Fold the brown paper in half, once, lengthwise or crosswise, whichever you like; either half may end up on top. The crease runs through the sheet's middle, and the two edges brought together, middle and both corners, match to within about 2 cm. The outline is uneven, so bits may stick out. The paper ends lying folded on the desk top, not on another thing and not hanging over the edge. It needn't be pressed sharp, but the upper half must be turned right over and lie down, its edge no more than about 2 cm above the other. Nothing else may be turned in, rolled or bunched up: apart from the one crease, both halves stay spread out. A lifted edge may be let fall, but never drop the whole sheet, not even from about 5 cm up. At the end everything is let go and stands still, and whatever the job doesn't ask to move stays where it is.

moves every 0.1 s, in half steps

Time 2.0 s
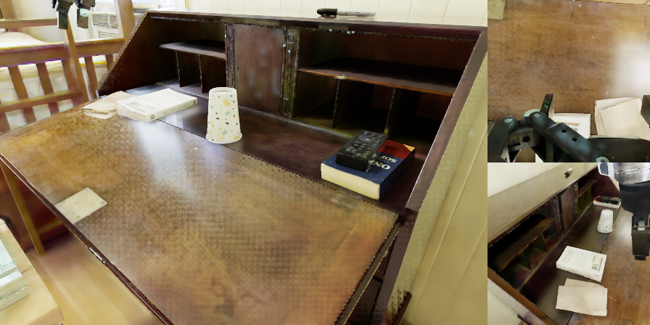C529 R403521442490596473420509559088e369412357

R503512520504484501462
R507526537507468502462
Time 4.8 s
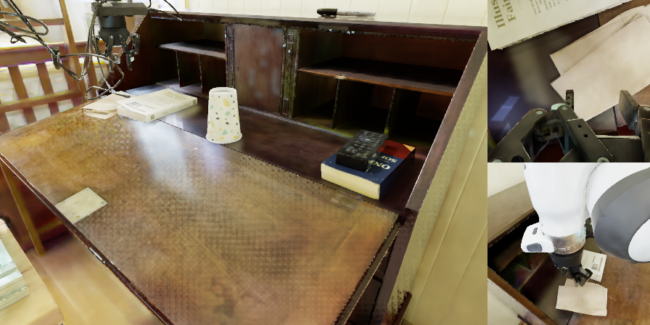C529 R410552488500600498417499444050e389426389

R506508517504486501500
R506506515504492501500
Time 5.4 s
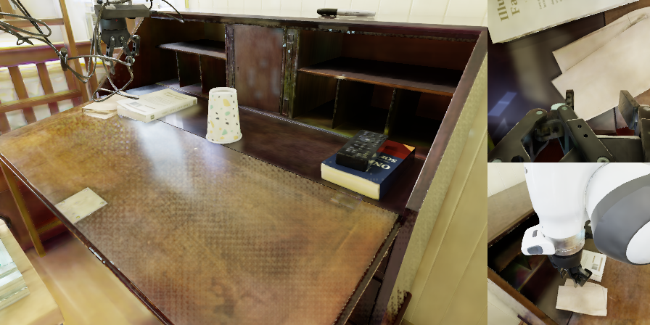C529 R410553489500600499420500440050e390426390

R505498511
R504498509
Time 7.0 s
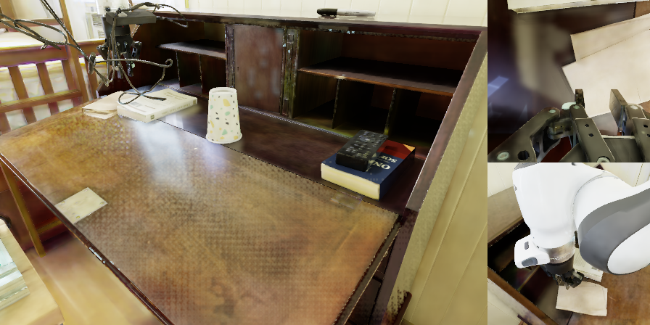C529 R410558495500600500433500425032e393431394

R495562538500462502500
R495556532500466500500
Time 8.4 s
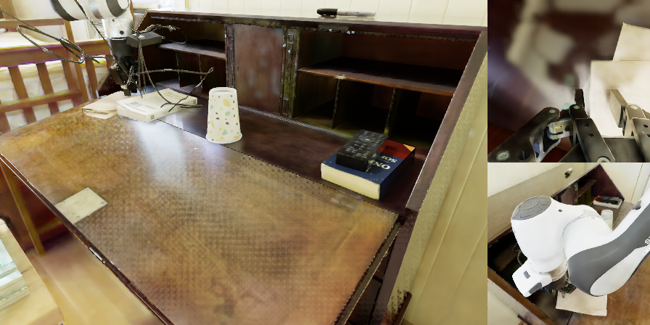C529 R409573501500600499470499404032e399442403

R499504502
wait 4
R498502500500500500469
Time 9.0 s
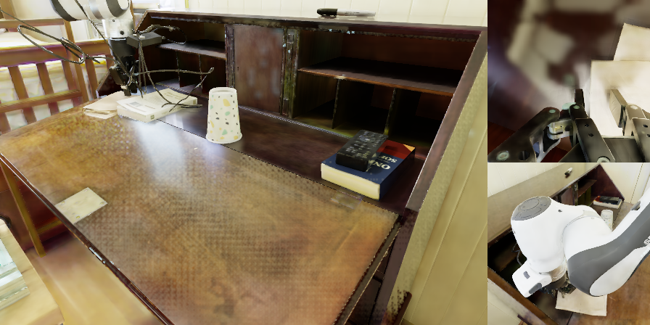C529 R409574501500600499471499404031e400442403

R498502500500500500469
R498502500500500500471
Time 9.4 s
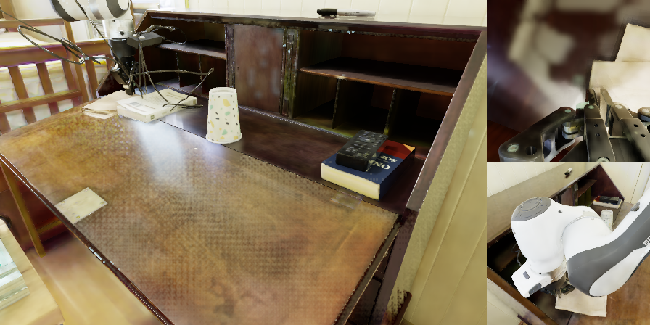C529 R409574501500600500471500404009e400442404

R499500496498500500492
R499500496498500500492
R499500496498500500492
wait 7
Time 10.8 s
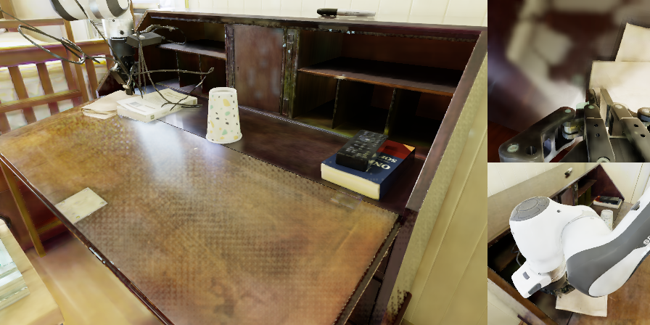C529 R409573501500600499471499404009e399442403

R491398481504506499492
R484380461504510499492
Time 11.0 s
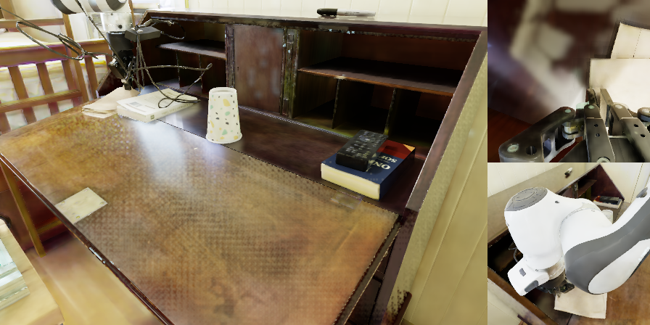C529 R408567502499600500470499405009e398439401

R480372441505514497492
R470384417505518497492
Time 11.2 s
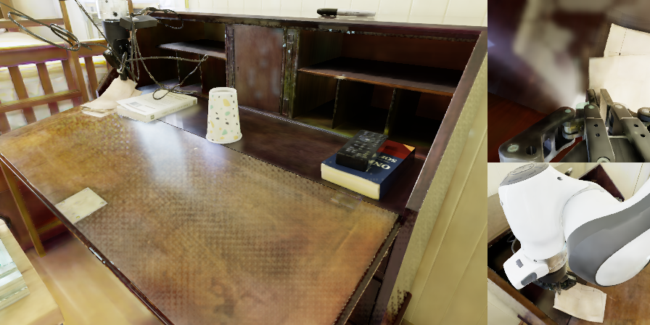C529 R407561501499600500468500405009e397435398

R466396399505520495492
R460422386505524495492
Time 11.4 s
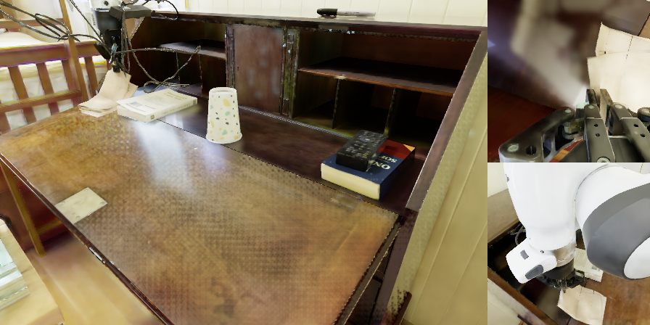C529 R404554496499600501465501406009e393429393

R461442382505526495492
R470460400505522495492
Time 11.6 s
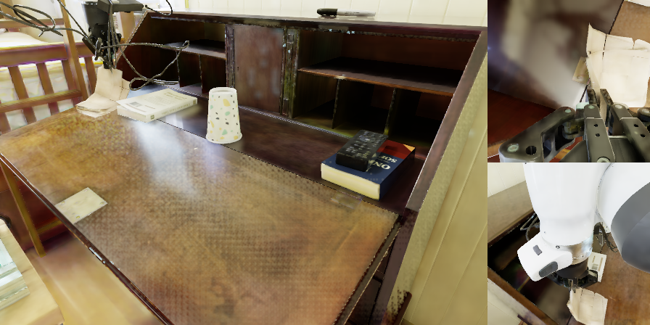C529 R400550489499600500461500408009e389424387

R473482406509522494492
R472498408511522493492
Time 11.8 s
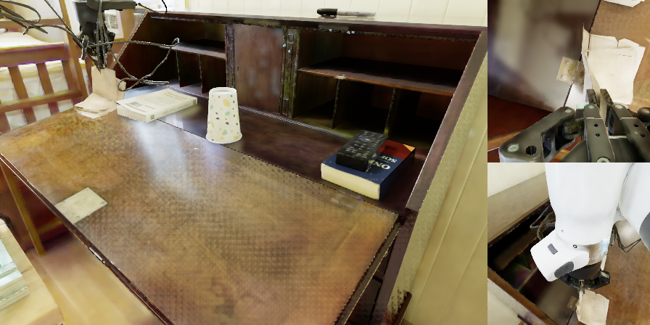C529 R397549482499600500457500410009e384420381

R477504421511520493492
R477518423511520493492
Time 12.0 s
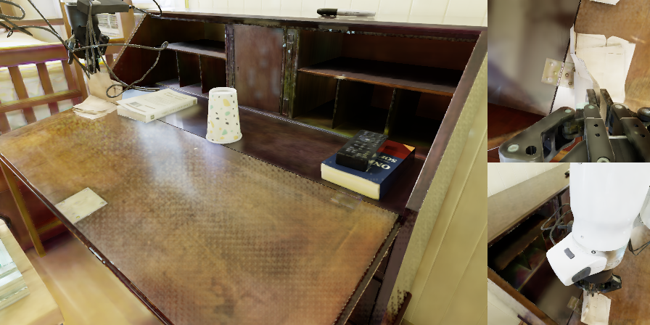C529 R394550476500600501454500411009e381419378

R478528425511522493492
R483526438511520493492
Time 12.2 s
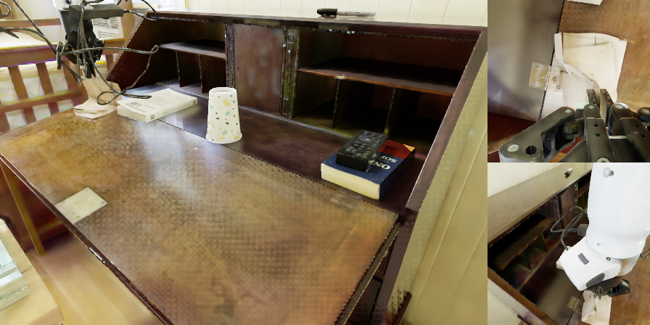C529 R392554471500600501450501413009e380418377

R487540444511518493492
R488544451511516495492
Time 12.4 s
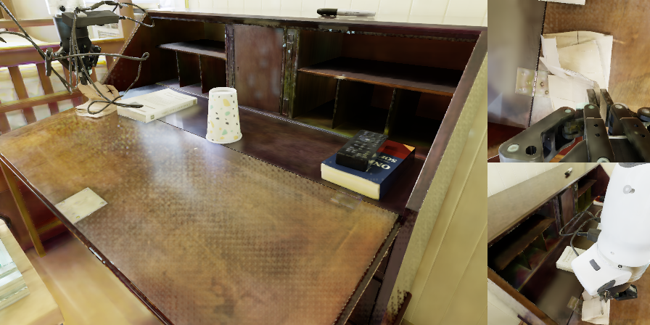C529 R390557467500600502448502415009e379417376

R493542461511514493492
R497542472511510493492
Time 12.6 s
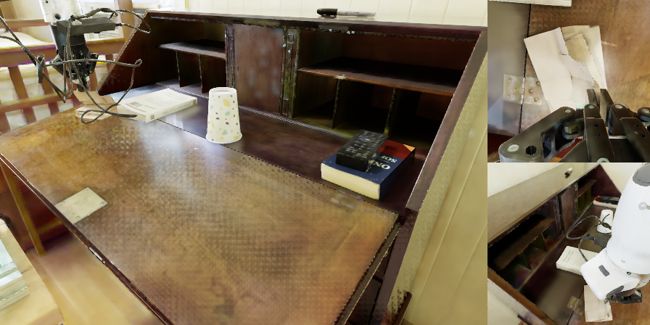C529 R389561464501600502446503416009e379418376

R500540484511508493492
R502538491509508496492
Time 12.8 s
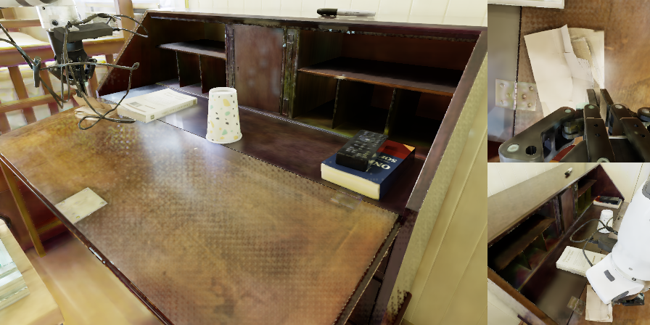C529 R389563462502600503445504416009e380418377

R503532495510508498492
R504528499508506498492
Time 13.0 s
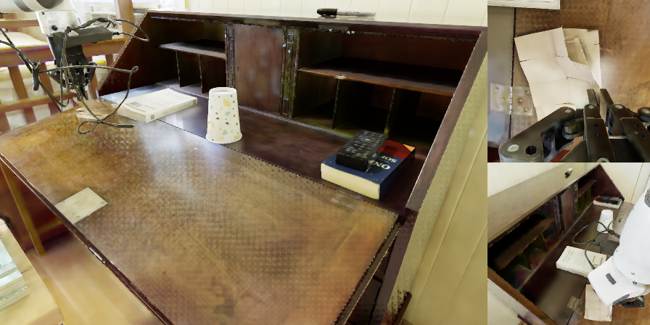C529 R389566462503600503445504417009e381418378

R504526501508506498492
R503522503508504498492
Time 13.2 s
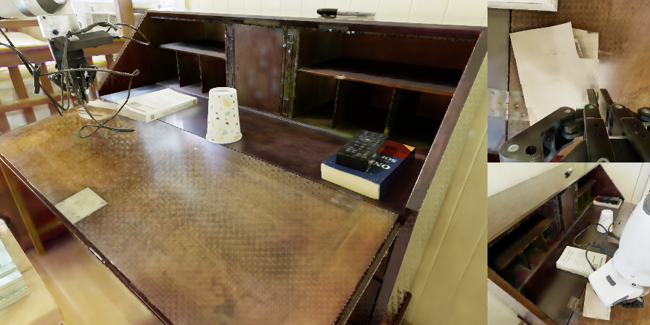C529 R389568461503600503444504417009e382419379

R501518504508504498492
R501510506510504498492
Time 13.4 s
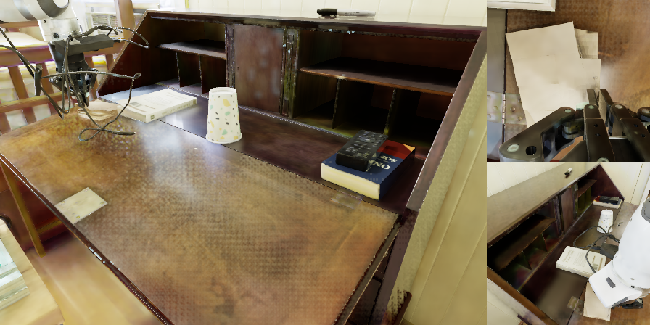C529 R389571461502600503445504417009e384420381

R502508508510504498492
R502508508510504498492
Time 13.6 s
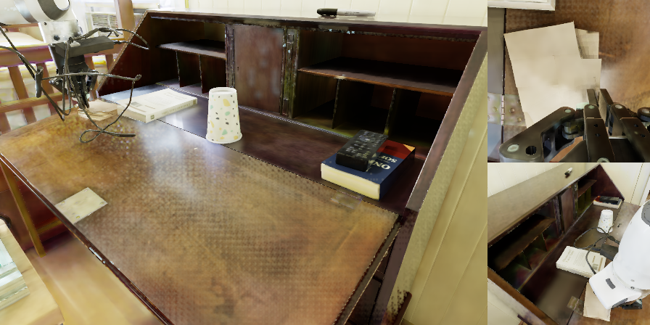C529 R389572461503600504445505417009e384421382

R501506506508504498492
R501502506508504498492
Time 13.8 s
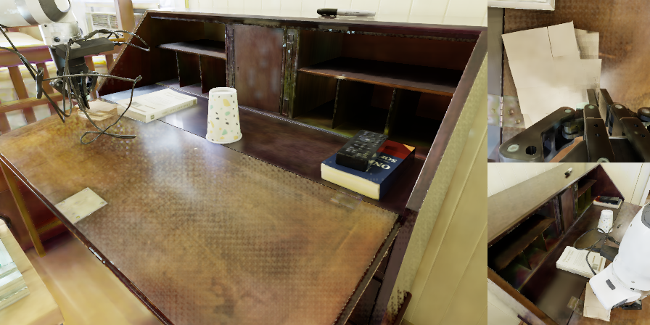C529 R389573461503600504445505417009e385421382

R501498506508506498492
R501496506508506498492
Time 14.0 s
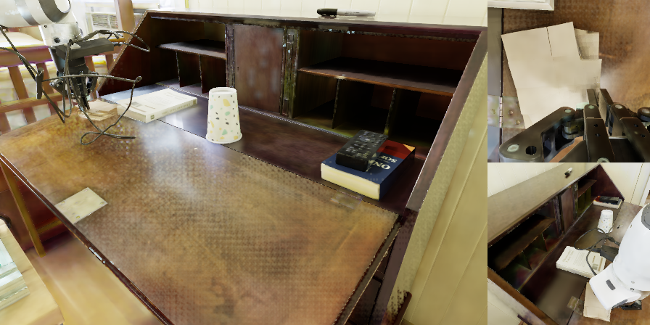C529 R389573461503600504444505417009e385421382

R501496506508504498492
R501496506508504498492
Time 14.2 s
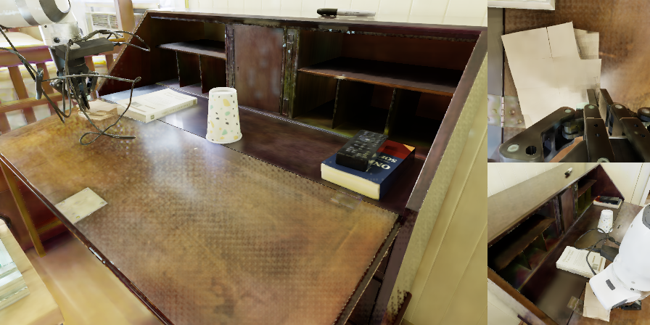C529 R389573461503600505444506417009e385421382

R501496504506504499492
hold
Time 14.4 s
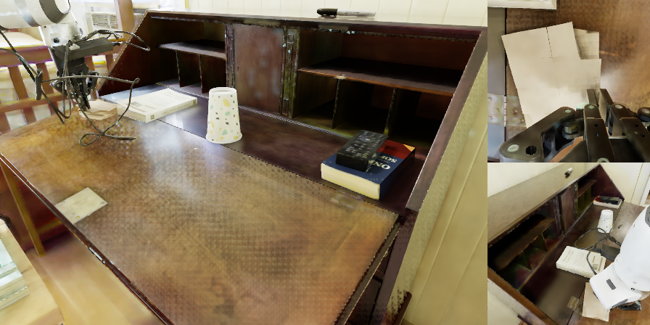C529 R389573462503600506443507418009e385421383

R502496500
R501496498
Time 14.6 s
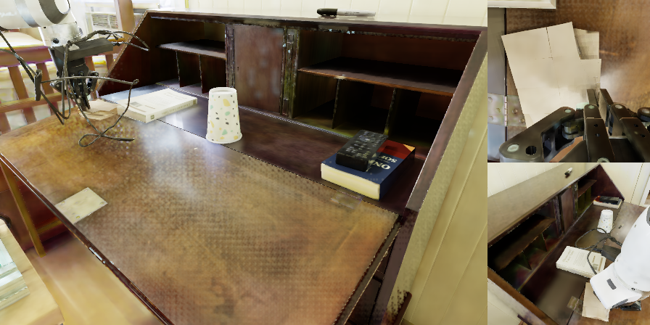C529 R389573462503600507443508418009e385421383

R501496498
R501496498
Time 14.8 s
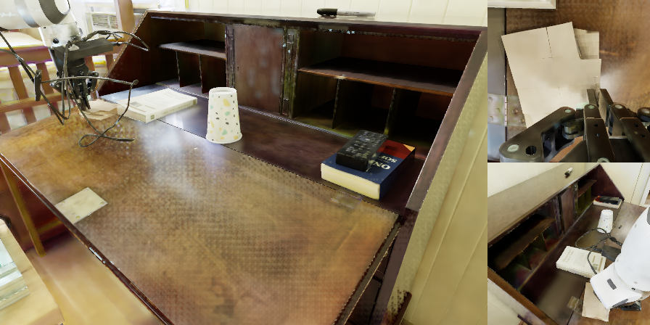C529 R389573462503600507443508419009e385421383

R501496498
R501496498
R501496498
R501496498
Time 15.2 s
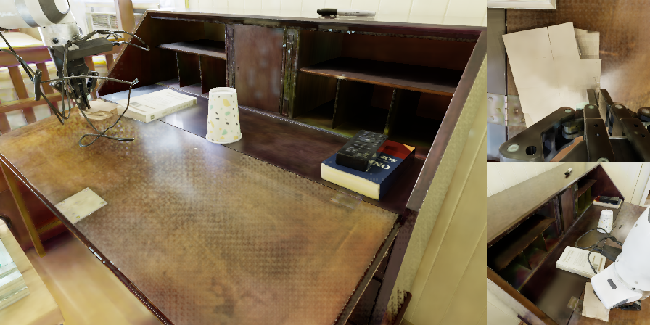C529 R389572462503600507443508419009e385421382

hold
hold
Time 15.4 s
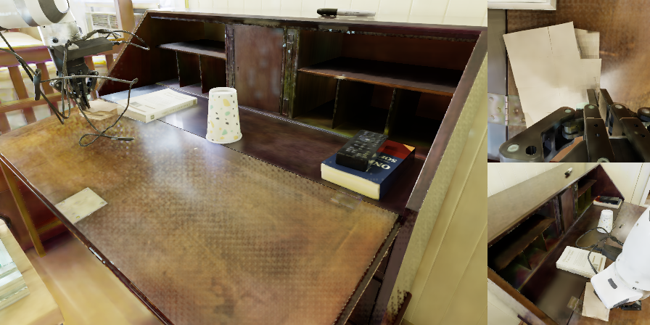C529 R389572462504600507443508418009e384421382

hold
hold
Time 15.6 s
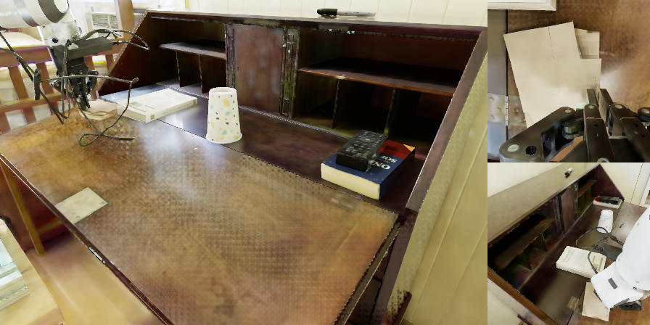C529 R389572461504600507443508418009e384421382

R500500500500500500527
R500500500500500500527
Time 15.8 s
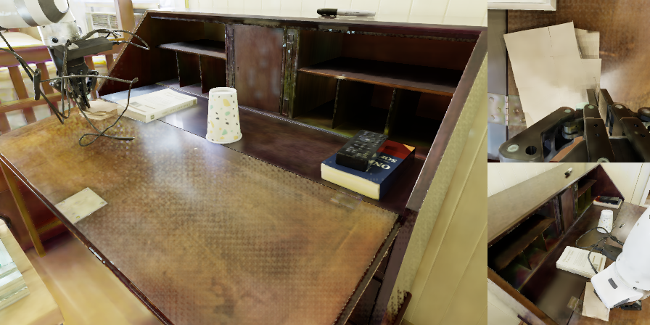C529 R389572461504600507443508418014e384421382

R500500500500500500526
R500500500500500500517
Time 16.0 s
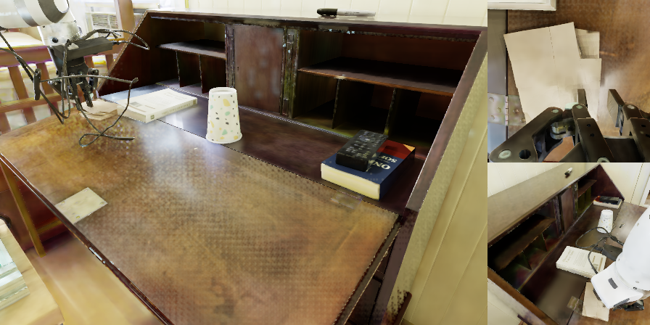C529 R389572461504600507443508418031e384421382

R500500500500500500508
hold
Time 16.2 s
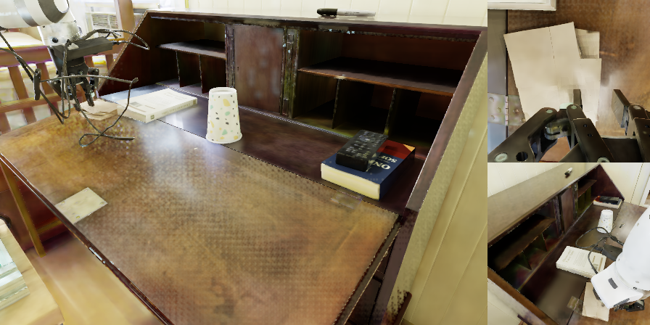C529 R389572461504600507443508418036e384421382

hold
hold
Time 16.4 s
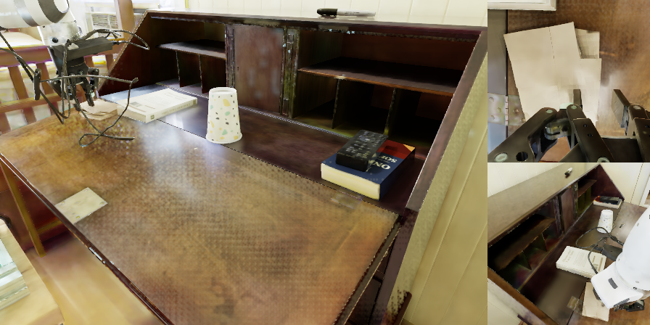C529 R389572461504600507443508418036e384421382

hold
hold
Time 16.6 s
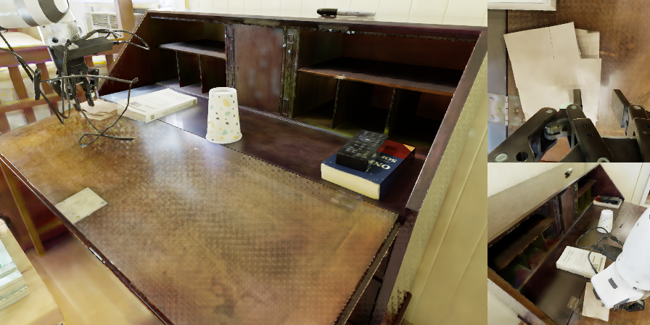C529 R389572461504600507443508418036e384421382

hold
hold
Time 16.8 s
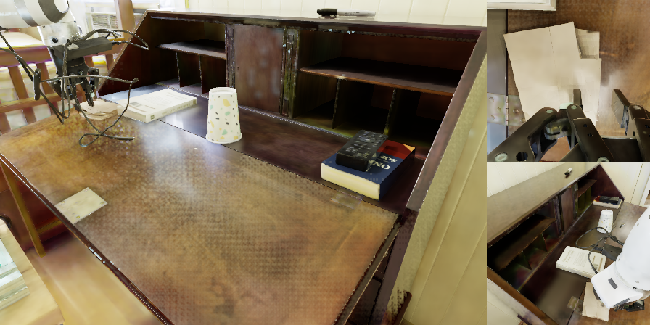C529 R389572461504600507443508418036e384421382

R497486497
R496472493
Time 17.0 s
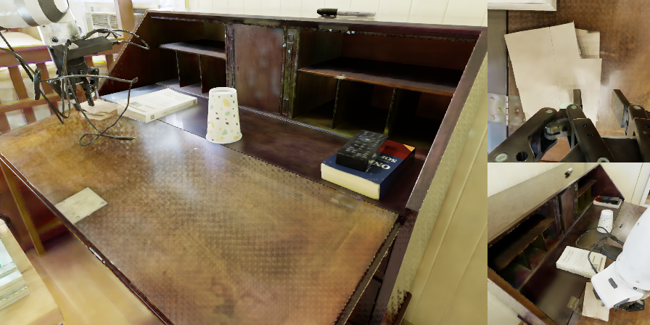C529 R389572462504600508442509419036e384420381

R492438485
R489408478
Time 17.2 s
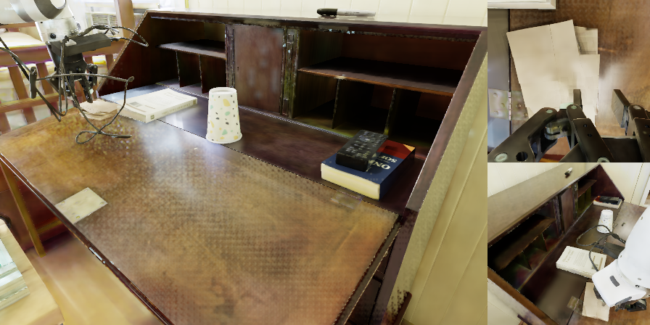C529 R388570462503600508442509419036e383420380

R491384471498496500525
R495374468498496499525
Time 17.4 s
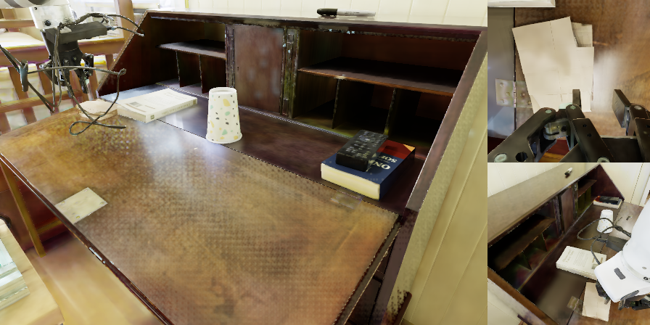C529 R387560461502600508441508420042e375416372

R498392467497496497540
R497414472499496496534
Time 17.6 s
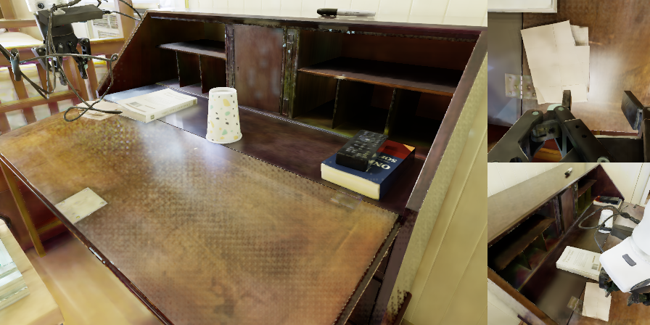C529 R388552459504600508441509420060e369414365

R495450479498496499525
R492478485498496500516
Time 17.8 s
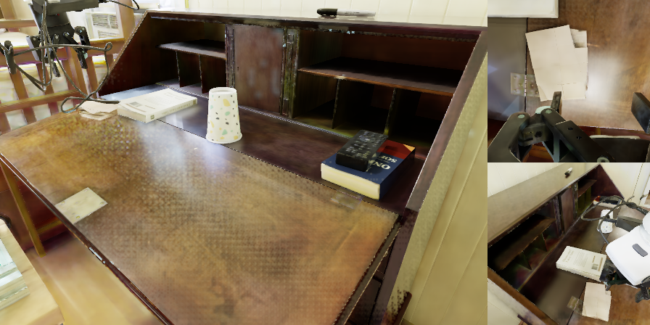C529 R388547458506599508441510420077e365413360

R491496490497496503507
R490504494497496505500
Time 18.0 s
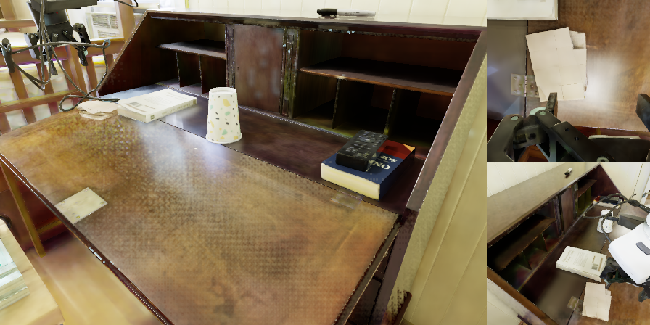C529 R388547457506599508442510420081e364413359

R489504496497496505500
R490502500497496505500
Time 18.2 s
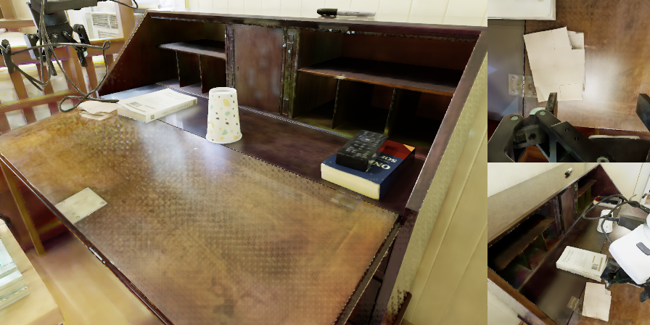C529 R388547457505600508442510419081e364413359

R492500502499496504500
R495500503
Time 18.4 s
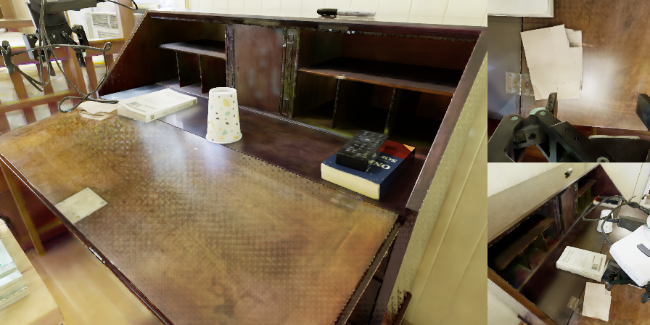C529 R387547457504600508443509419081e364413359

hold
hold
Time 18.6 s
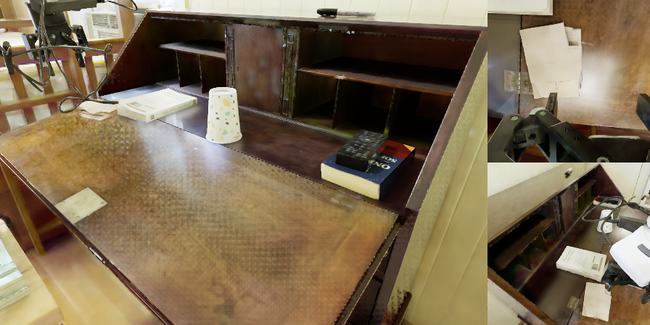C529 R386547457504600508443508418081e364413359

R503498503
R505498503
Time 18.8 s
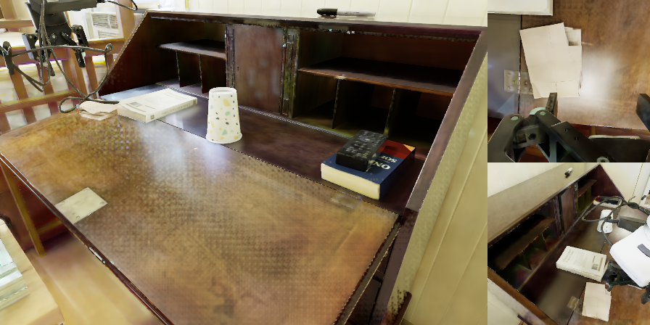C529 R386547457504600508443508418081e364413359

R503498503
hold
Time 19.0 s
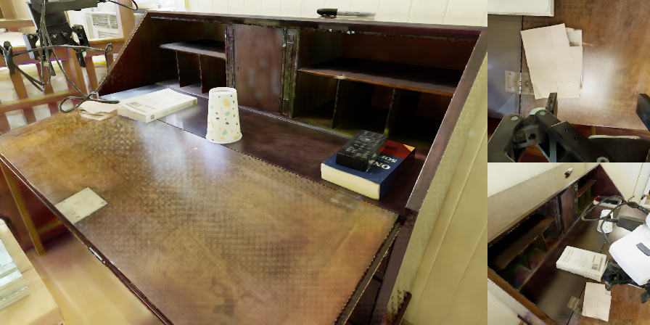C529 R387547457504600508443508418081e364413359

hold
hold
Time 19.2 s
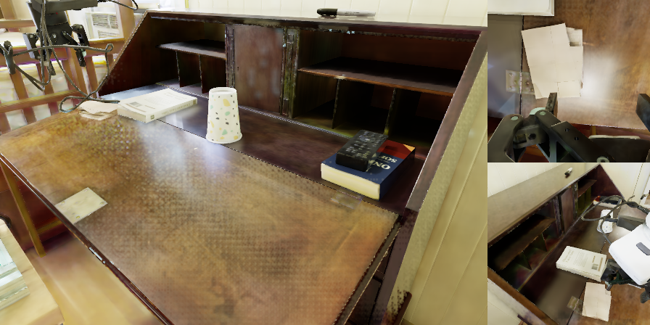C529 R387547457504600508443508418081e364413359

hold
hold
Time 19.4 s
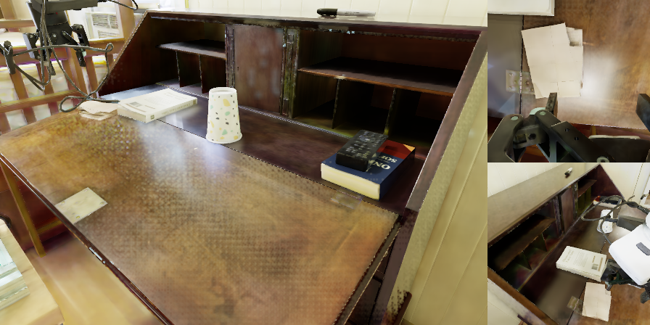C529 R387547457504600508443508418081e364413359

hold
hold
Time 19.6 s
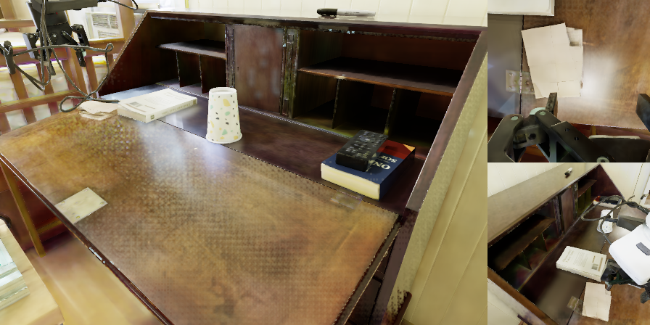C529 R387547457504600508443508418081e364413359

hold
hold
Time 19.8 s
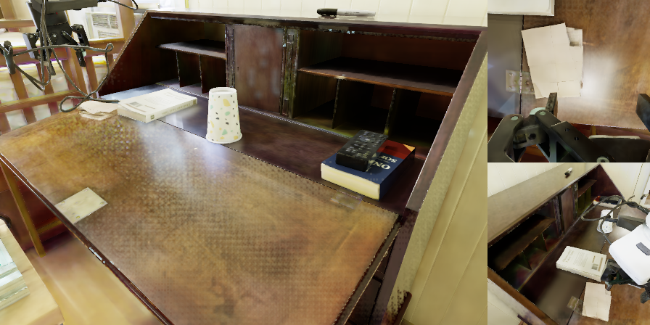C529 R387547457504600508443508418081e364413359

hold
hold
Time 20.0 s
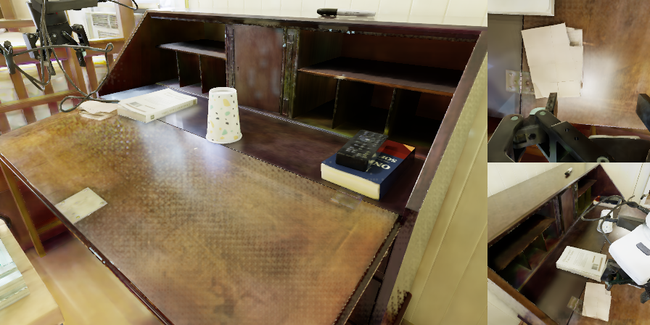C529 R387547457504600508443508418081e364413359

hold
hold
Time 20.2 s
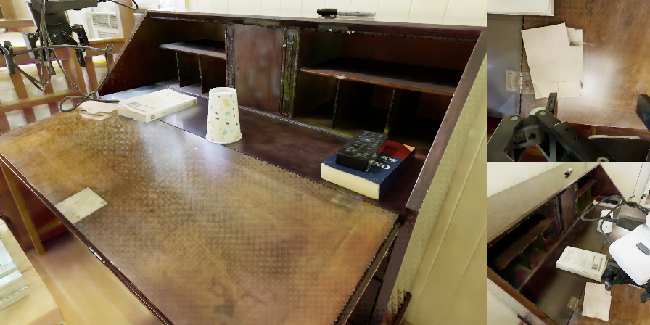C529 R387547457504600508443508418081e364413359

done
